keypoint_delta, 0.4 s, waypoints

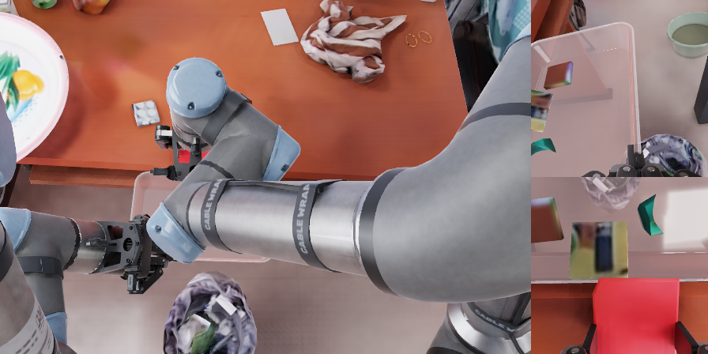R -20 847 485, 1 97 26, -100 1 -1, 66. L -55 885 290, 65 74 18, 1 22 -97, 3. Camera 869, 11 88 46, 99 -12 0

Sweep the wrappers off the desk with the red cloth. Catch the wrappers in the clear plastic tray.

R445470580450500507530500493 L466500500500499504500501496
